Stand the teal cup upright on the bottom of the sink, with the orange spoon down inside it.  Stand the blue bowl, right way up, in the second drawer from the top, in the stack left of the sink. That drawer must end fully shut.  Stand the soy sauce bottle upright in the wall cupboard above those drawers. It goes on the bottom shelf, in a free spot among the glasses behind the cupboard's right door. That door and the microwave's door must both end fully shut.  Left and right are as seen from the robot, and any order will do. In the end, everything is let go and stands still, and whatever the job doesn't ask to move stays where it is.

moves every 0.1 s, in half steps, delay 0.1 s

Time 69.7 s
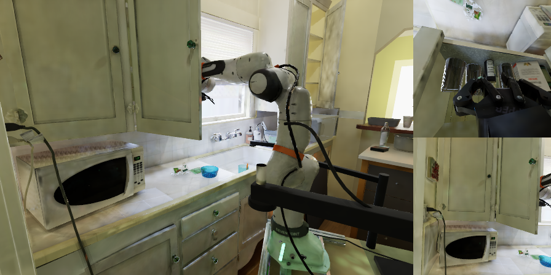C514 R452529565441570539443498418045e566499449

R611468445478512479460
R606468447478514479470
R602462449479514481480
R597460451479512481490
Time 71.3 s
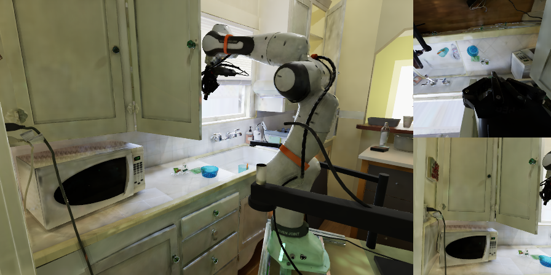C514 R501516533479594527420499440000e583497425

R567510394514514496500
R568512396515516495500
R566514397516516497500
R567516399518516496500
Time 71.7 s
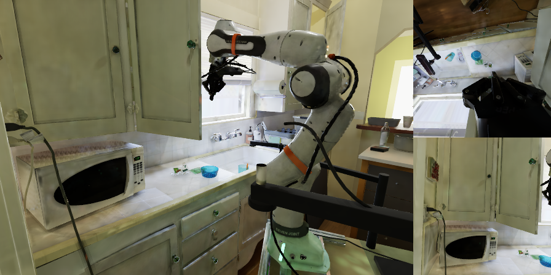C514 R509516520484593534416505446000e590500412

R565516400518516496500
R564516402518516496500
R559516400518516496500
R554514398518516496500
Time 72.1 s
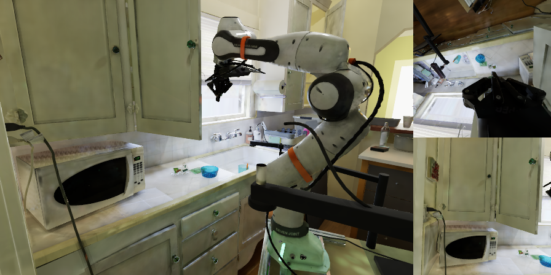C514 R516517509489591541412510453000e596505399

R547512399519514494500
R530510400521512493500
R515508400521508493500
R503508403521506493500
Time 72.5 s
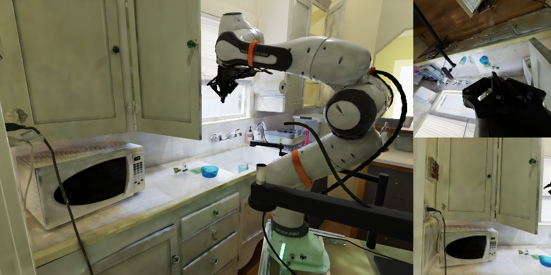C514 R521518495494587549410516460000e601514387

R486504408520502491500
R473502413518500492500
R463500420518498490500
R452496425516494491500
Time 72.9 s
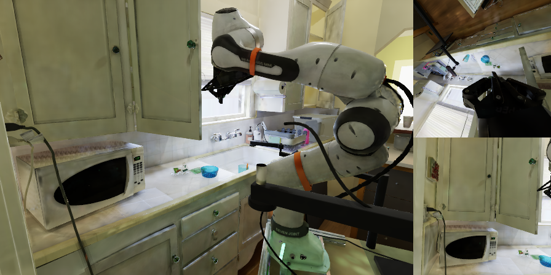C514 R517518479499581558410525464000e603521379

R447492427516492491500
R443486429514492492500
R440484428514492492500
R436484428514492492500
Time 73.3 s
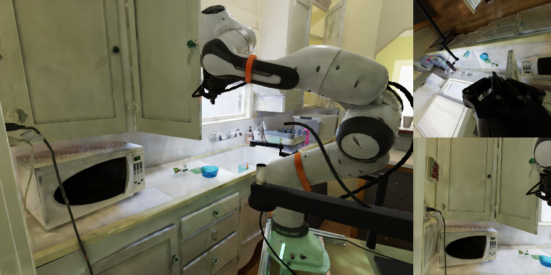C514 R508517469500576565412532464000e601523377

R435484430513492490500
R426490441514494496500
R422494451515494500500
R420510482515496515500
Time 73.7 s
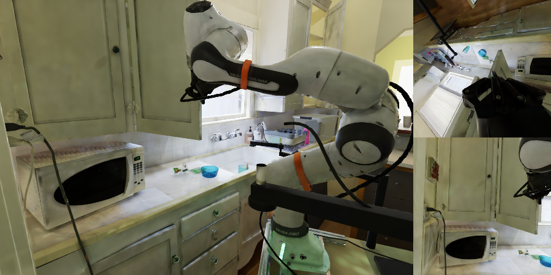C514 R498516458500570571415537463000e599524375

R418522512519498529500
R423536538518498540500
R434548553518500547500
R445554559518500551500
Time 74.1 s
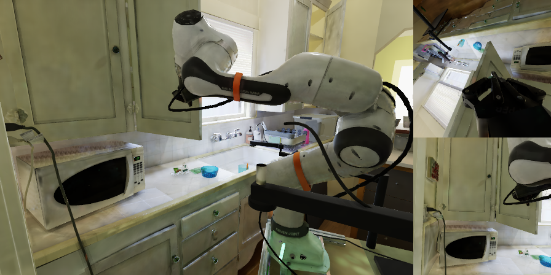C514 R485519459491563577411529466000e597525374

R451556558519502553500
R473546568514500546500
R494536581510500537500
R508524584506500530500
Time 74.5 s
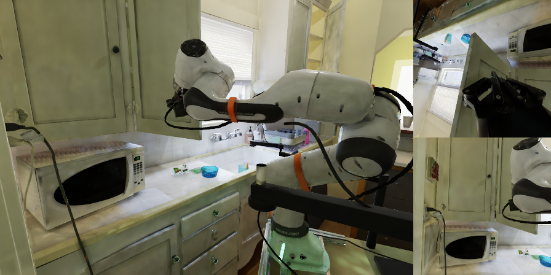C514 R477527469478554581406510467000e597529371

R522510586502496521500
R533500586499494513500
R543494588496492506500
R543494593494488502500
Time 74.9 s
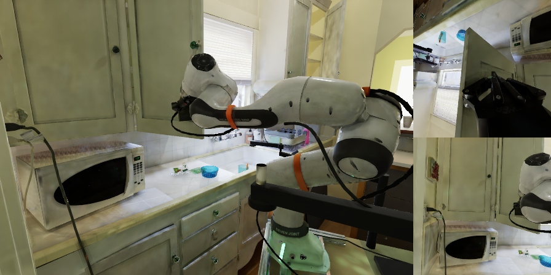C514 R479530482473551581405501468000e596529370

R537494595496484500500
R533496595497482499500
R526498595497482499500
R522498595499480498500
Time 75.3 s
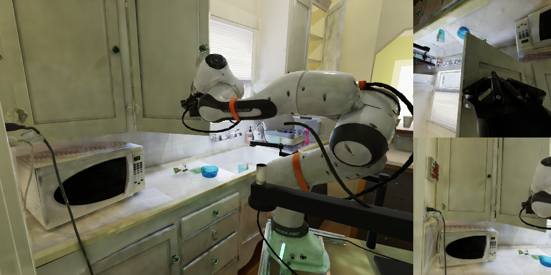C514 R485530496469554579407499464000e597524375

R517498595499480498500
R513498595499480498500
R508498594498480496500
R502498595498480496500
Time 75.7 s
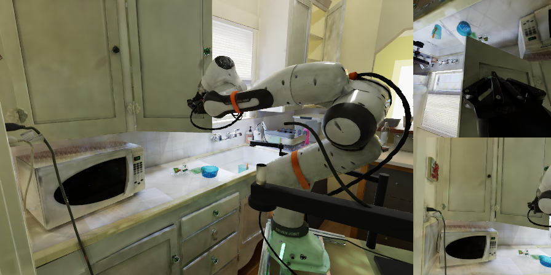C514 R489530510465555575409499458000e596517382

R496494596501480497500
R488490597501480497500
R484486599501480497500
R478486601499480498500
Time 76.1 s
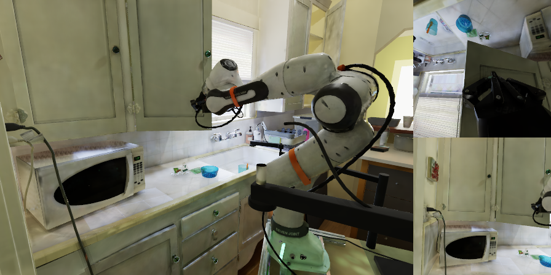C514 R490531524460557572412499452000e594509393

R475484603499480498500
R469484603501482497500
R464484603502482499500
R460484603502482499500
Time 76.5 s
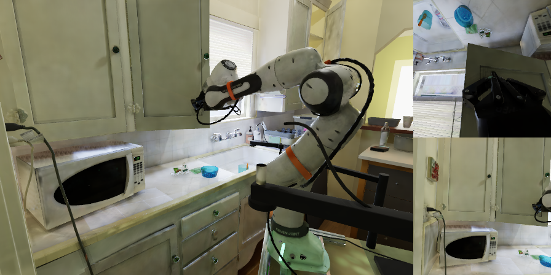C514 R487532538456559568416499446000e591502406

R457484602502482499500
R452482600500480500500
R449480599500480500500
R447480593500480500500
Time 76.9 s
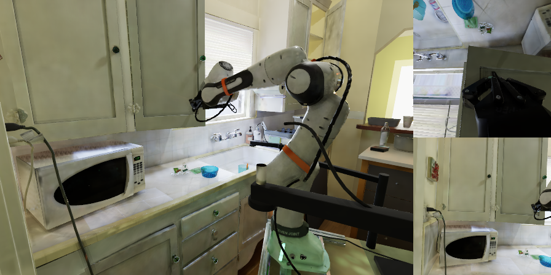C514 R482532551453561564420500441000e586498421

R451480587500480500500
R462480562502484499500
R468480551502486499500
R472482541500486500500
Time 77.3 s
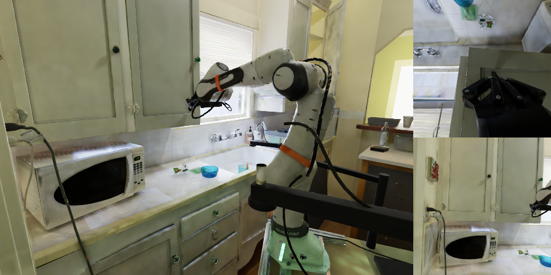C514 R476532563449562560424500435000e581496433

R482482528500488500500
R484482524500492500500
R483482521502494499500
R487482515500494500500
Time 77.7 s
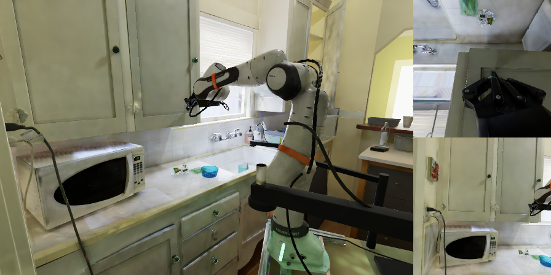C514 R473532567448562558426500433000e578496438

R489484514501494502500
R490484513
R494484511
R495484509
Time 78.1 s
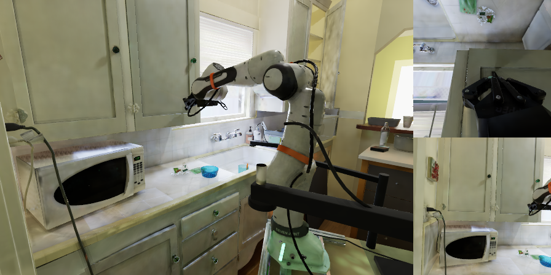C514 R470532569447562558426500433000e576497440

R495484509
R495484509
R495484509
R493484509
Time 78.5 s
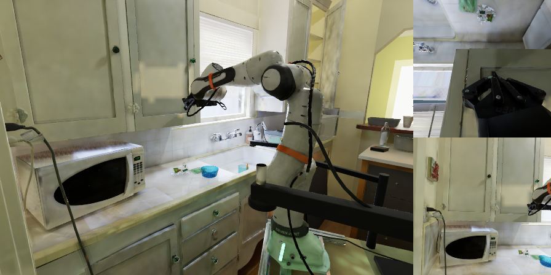C514 R469532571447562558426500433000e575497442

R494484511
R494484511
R494484511
R494484511
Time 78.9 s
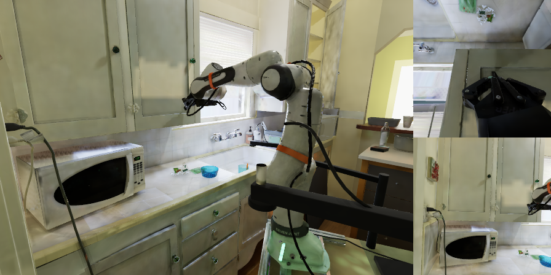C514 R469532571447563557426500433000e575497442

R494484511
R494484511
R494484511
R494484511
R494484511
R511494491
R531504471
R548520455500496500540
R565530439499498498540
R573538431496500495540
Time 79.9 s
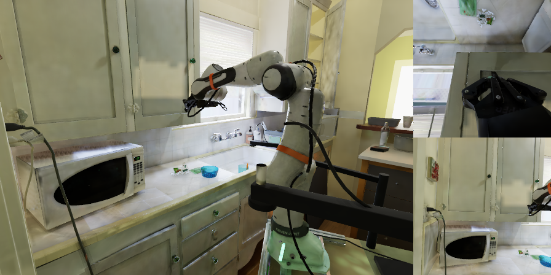C514 R470534570448564557426499433002e575497441

R577546432492502492540
R577556436486506489537
R577564440483508486528
R572566445480510485518
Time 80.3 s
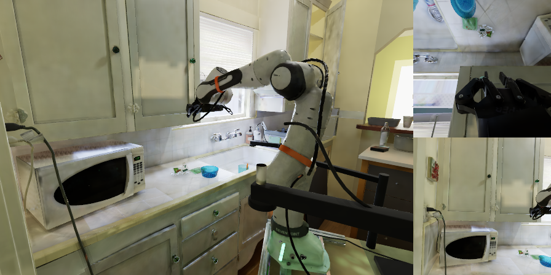C514 R479543561452570553425499433044e581496435

R568568446478510484509
R565568448478512484500
R564566451478512484500
R564566451479512483500
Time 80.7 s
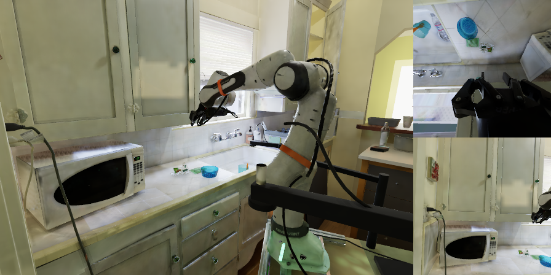C514 R487556555461580546422499437058e583496432

R564566451481512482500
R562566451483510481500
R562566451486510482500
R560564452488510481500
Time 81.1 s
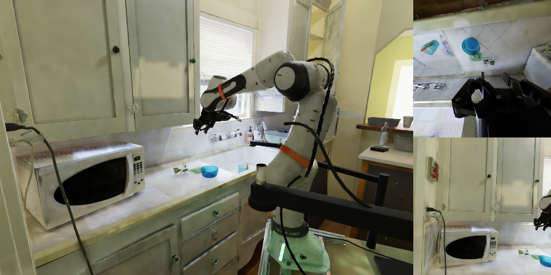C514 R494568550472588539419500441058e583496431

R560564452489510481500
R560564452490510478500
R560564452492508477500
R559566455496508476500
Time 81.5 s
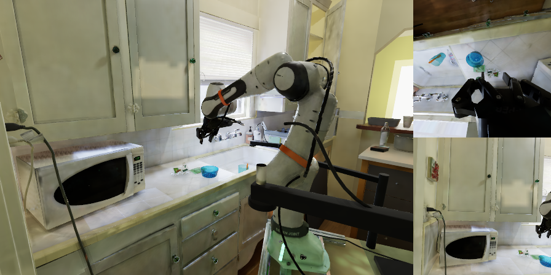C514 R501580545485593533417506445058e582496430

R557566456498506475500
R557568456500506474500
R556568458501506473500
R555568461505504472500
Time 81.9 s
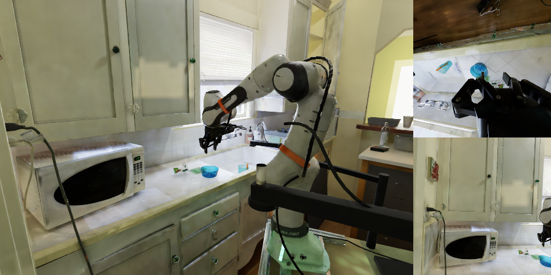C514 R508592539499595532417517447058e581496429

R553570462507504471500
R551572462509504470500
R551572462509502470500
R550572465509502470500
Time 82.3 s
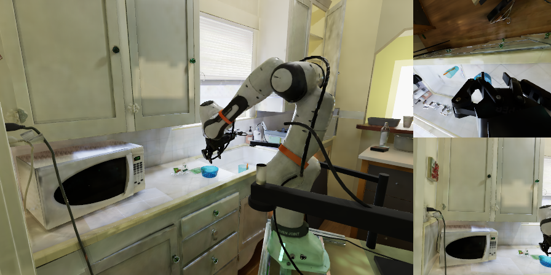C514 R515604534515593535420532448058e578496429

R548572466511502469500
R545574467511500471500
R540576467512498473500
R534578468514498477500
